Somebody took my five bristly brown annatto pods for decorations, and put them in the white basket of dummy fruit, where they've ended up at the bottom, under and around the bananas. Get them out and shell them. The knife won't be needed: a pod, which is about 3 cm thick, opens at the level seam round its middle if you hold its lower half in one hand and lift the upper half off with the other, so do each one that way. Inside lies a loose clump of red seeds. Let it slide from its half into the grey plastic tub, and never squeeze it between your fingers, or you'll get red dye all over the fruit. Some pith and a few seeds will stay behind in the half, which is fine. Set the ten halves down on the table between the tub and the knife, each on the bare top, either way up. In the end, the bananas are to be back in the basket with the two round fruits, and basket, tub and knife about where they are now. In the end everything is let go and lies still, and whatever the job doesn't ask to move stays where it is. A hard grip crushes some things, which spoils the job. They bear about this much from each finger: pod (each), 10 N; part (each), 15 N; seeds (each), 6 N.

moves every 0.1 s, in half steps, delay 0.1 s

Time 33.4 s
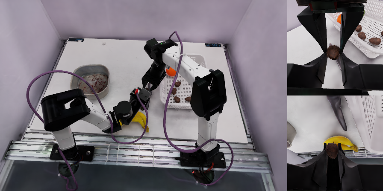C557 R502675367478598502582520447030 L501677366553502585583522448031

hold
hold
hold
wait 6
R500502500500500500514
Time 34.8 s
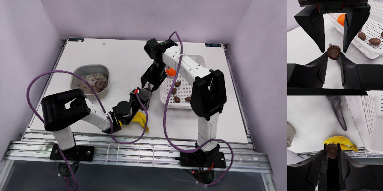C557 R502675367478598502582520447042 L501677366553501585583521448030

L500504502
R500500502 L500504502
R502498502 L500504502
R502496502 L500504500
R504494503
R502494502
R502496500
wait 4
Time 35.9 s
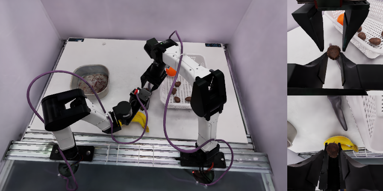C557 R502674368478597503582520447042 L501677366553501585583521448030

hold
hold
R502502498
hold
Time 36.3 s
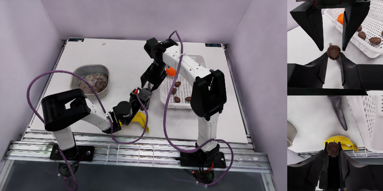C557 R502674368478598503582520447042 L501677366553502585583522448030

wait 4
R500504500
R498504498
R498504498
R500504500
R500506500
R500504500
R500506500
R500504500
R500504500
R500506500
R500506500
R500504500
R500504500
R500504500
R500504498
R500504498
hold
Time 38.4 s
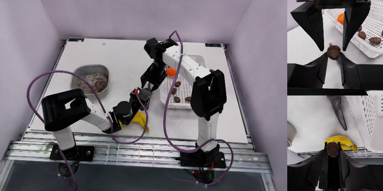C557 R502675367478598502582520447042 L501677366553502585583522448030

hold
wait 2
R500500500500500500495
R500500500500500500495
R500500500500500500490
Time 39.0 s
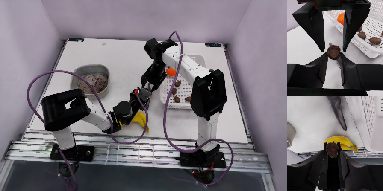C557 R502675367478598502582520447038 L501677366553502585583522448030

R500500500500500500490
R500500500500500500490
R500500500500500500495
hold
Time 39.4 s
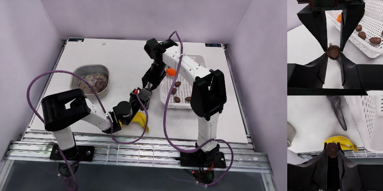C557 R502675367478598502582520447029 L501677366553502585583522448030

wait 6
R502498500500500500495
R502496502500500500507
R505488505
R509478507
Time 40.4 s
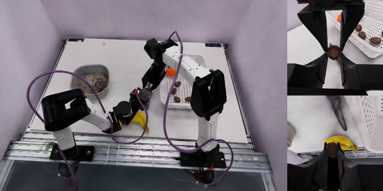C557 R502675367478598502582520447028 L501677366553502585583522448030

R514466512 L494500501
R520454517 L487500504
R520458517 L460500512498498500500
R521470509 L434500518496494497500
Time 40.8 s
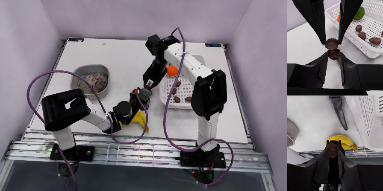C557 R504669371477597506582523447028 L500677367553502585583522448030

R516486502492498497500 L412494523495486493500
R512492500492496497500 L407482524496482487500
R508494501494498499500 L412480521496482487500
R498502502498494498500 L408486522494480487500
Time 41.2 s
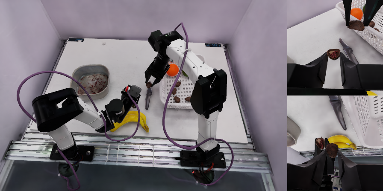C557 R506668372478597504582521447028 L488678370546503589587519454030

R489508504501492496500 L406490522494478489500
R481514507505490493500 L404494522492476489500
R484512510505492495500 L431500514493482491500
R470520512511488492500 L429504513491482493500
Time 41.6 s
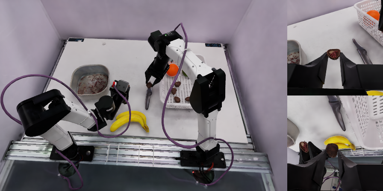C557 R506669372479598503584519449028 L475675375535502594593512465030

R455526517518484489500 L423506514491480493500
R444538522522480485500 L404506520489474492500
R455532519518484487500 L427502513493480493500
R456534526522484487500 L429508511489484494500
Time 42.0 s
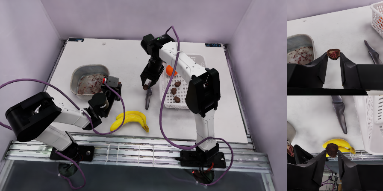C557 R499675372485599506589517457028 L462674379523503597597506477030

R455532531526482486500 L425516513486484496500
R446538534529480484500 L406516516483480495500
R437550531529476480500 L405516516478484497500
R432554534531474481500 L411526513470492499500
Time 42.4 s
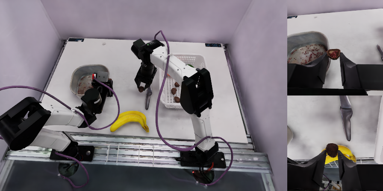C557 R493681373490599513593513467028 L449673383512507599599501488030

R440546535531476483500 L424532511465498503500
R446548538535476483500 L431538512459504504500
R450550539537476481500 L437534515455508503500
R456548536535478483500 L446530512457510504500
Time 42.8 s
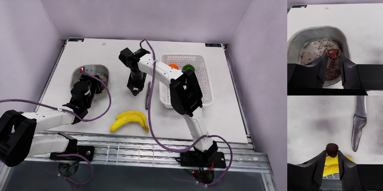C557 R486689375496597522597509479028 L436675386506519598600500494029

R465564529531480481500 L446534506453512503500
R476578525527480480500 L449540502447514504500
R486574522523484481500 L460548500443512505500
R489560521520488487500 L475558494438512507500
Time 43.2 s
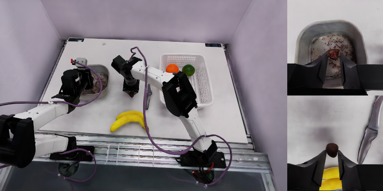C557 R481699377500594534600503492028 L423677390504541591600499496029

R491538519515494492519 L499572482436514506500
R491522517513496496519 L504574474434512506500
R492512515510498498514 L500566474436508506500
R495512509507498495500 L498558475438506507500
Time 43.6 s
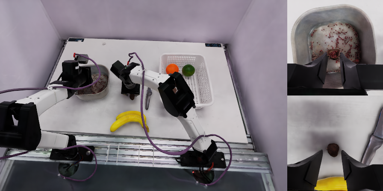C557 R480703379500593537600502494046 L423685390507563577600499492029

R499494506505500495500 L494548475440504507500
R503476505505500495500 L494540471438504507500
R511448506505500495500 L492530471442504507500
R519420509505500495500 L493524467445504506500
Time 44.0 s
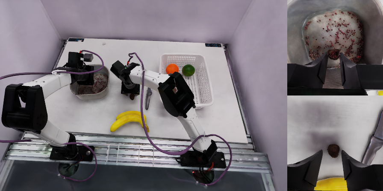C557 R481703379501593538600502494046 L424691391506581558600499492029

R521406511507500497500 L493520465451504505500
R534392515509500497500 L492518462453504505500
R547384513509500497500 L493516465455504505500
R556378517508500499500 L493514467455504505500
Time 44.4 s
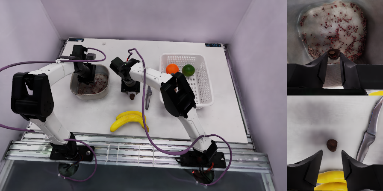C557 R482696379502593537600500496046 L424693390504591540600500492029

R544396517508502499500 L493510467465504503500
R543408513508500501500 L493508465469504501500
R540422506 L493504465473504502500
R542430504 L494500475478504501500
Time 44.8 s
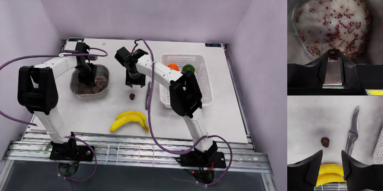C557 R489685381502592538600500494046 L424695389502596527600500491029

R536432502 L493502479480504501500
R532438503 L493502477482504501500
R526444504 L493502477484504502500
R518448503 L495500479486502500500
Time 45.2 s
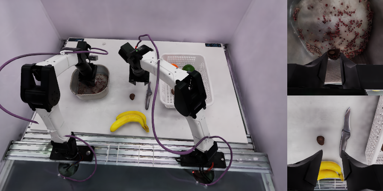C557 R494680382503592539600499495046 L423695388502598522600500491029

R516448502 L495500481488502500500
R514446504505500505500 L495500483488502500500
R514442504505500505500 L495500483490502500500
R514440504507500505500 L496500485490502500500
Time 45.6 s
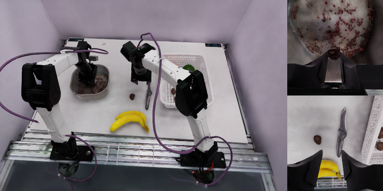C557 R496678382504593537600497495046 L423695388502598519600500491029

R510446503507498505500 L496500489494502499500
R506452501505498505500 L499500494
R504458501505500505500
R502460502505500505500
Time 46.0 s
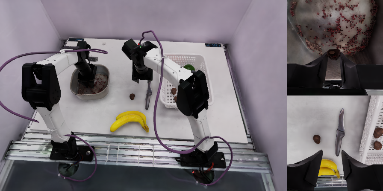C557 R497676382504592538600497495046 L423695386502599516600500491029

R502462502505500505500
R501462504505500505500
R500466502505500505500
R502474500503500505500
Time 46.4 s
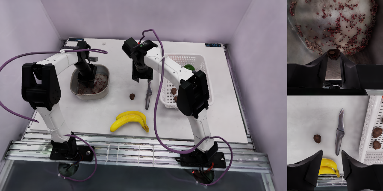C557 R497674382503592539600498495046 L423695386502599516600499490029

R500486498
hold
R498506502
R500508502
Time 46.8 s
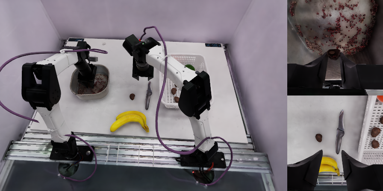C557 R497670382501592540600500495046 L423695386502599516600499490029

R500508502
R500508502
R500508502
R498508502
R498508502
R498508500
R500508500
R500508500
R498508500
R498508500
R512506504500506500500 L504484503504500501500
R525506508500510500500 L508468503508502499500
R554506514500522500500 L517440505516502498500
R576502520500530500500 L525414508527502496500
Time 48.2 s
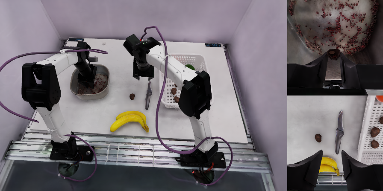C557 R500672383503592539600499493046 L423694386502599516600499490029

R576492520502532500500 L529408509529502496500
R578476520508534503500 L545412511531500497500
R582468517510536503500 L557428513529500496500
R587470515510538502500 L562438516527498496500
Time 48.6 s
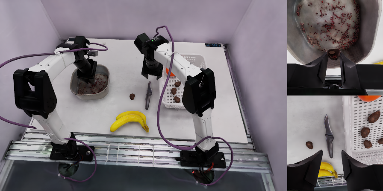C557 R511674387509593536598498480046 L428683386505596528599499487029

R588472520510538500500 L572452521531498497500
R594478520508540499500 L577458528535494495500
R595482517507540497500 L582466533539494496500
R591486514505540497500 L586478533539494496500
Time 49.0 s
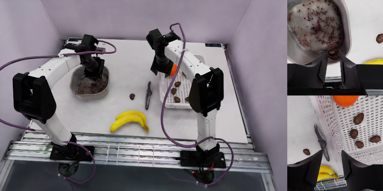C557 R525672391514593534592500461046 L442678386508592538599498483029

R589488512505540495500 L585486537539492494500
R588492507505540495500 L589490542541492494500
R582512505503540494500 L590492544544490493500
R575528501503540494500 L592492546546490491500
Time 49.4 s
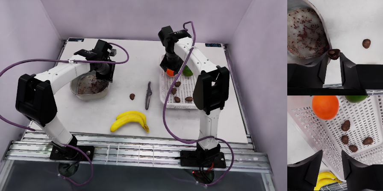C557 R535673394519593532585501447046 L454680386510588547598499481029

R566538502505540495500 L590496548546490491500
R553548508507540495500 L585506550544490491500
R545556513511542496500 L583520549544490491500
R538560514511540496500 L580532549542490490500
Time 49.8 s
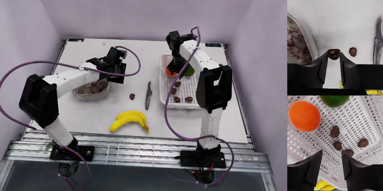C557 R544681394526593526574498433046 L467682388513579560598500479029

R530564513509538495500 L568548545542490490500
R526562512507534495500 L560552546546490489500
R521554511505530493500 L546542545545490487500
R517544505503522492500 L533540546543490486500
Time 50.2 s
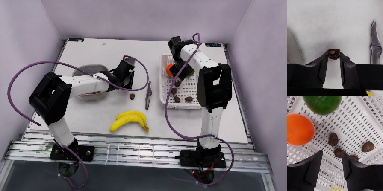C557 R547689395529593524563500423046 L476694388514571569598503478029

R516530502503516492500 L527536547541492484500
R516518498503512492500 L520524543536492487500
R516512498501510492500 L519514537530494488500
R500500500500500500500 L500500500500500500500
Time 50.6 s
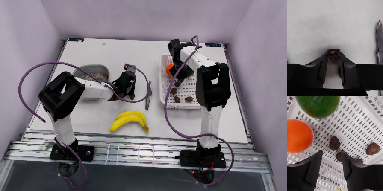C557 R547692396530593523559501419046 L478703390515563576598501480029

L500500500500500500500
L494500497
L496500497
L496500497
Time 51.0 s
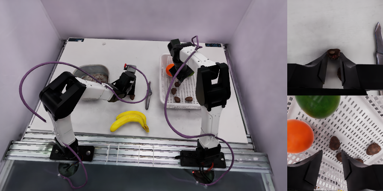C557 R547692396530593523559502419046 L478703391516561578598500480029

L501498504502498500500
L507496519512496498500
L512494526519494495500
L512494526519496495500
L511494524517496496500
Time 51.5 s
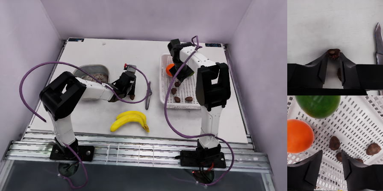C557 R547692396530593523559501419046 L478703391516560578598500480029

L507494519512496498500
L505494517512496498500
L505494517512496498500
L505494517512496498500
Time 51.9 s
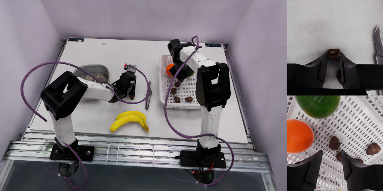C557 R547692396530593523559501419046 L479703392516559579598500480029

L506494513510498498500
L505496509507498497500
L503496507
L503496505
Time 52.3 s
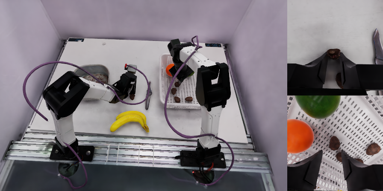C557 R547692396530593523559501419046 L479703393515555582598500481029

L502496502
hold
hold
hold
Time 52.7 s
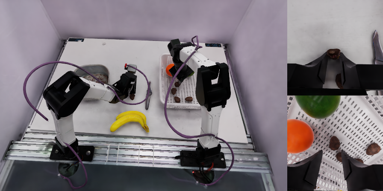C557 R547692396530593523559501419046 L480703394515555582598500482029

L500500500500500500514
L500500500500500500514
L500500500500500500511
hold
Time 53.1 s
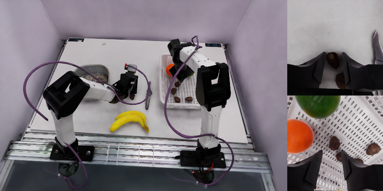C557 R547692396530593523559501419046 L480703394515555582598500482042

hold
hold
hold
hold
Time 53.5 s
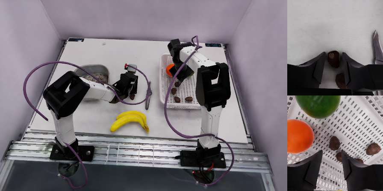C557 R547692396530593523559501419046 L480703394515555582598500482043

hold
L500494500
L500488500
L499466492504500499500
L498442484508500499500
L494412471516500498500
L492388460523500495500
L489398464523500495500
L486422472519498497500
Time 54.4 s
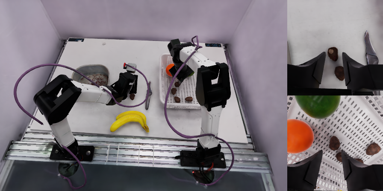C557 R547692396530593523559501419046 L480692390517548586598499480043

L486458484512496502500
L489480492506496503500
L492486497
L496486499
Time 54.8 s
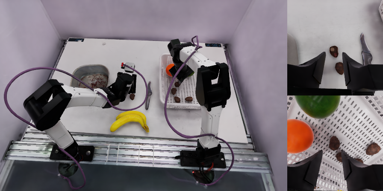C557 R547692396530593523559501419046 L479687387517544588598500481043

L496486499
L496486499
L498486498
L498488498
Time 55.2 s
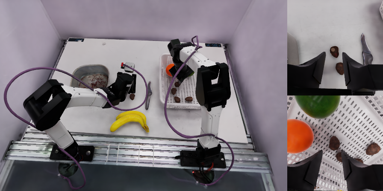C557 R547692396530593523559501419046 L479686387516543589598500482043

L498492498
hold
L498504498
L500506498
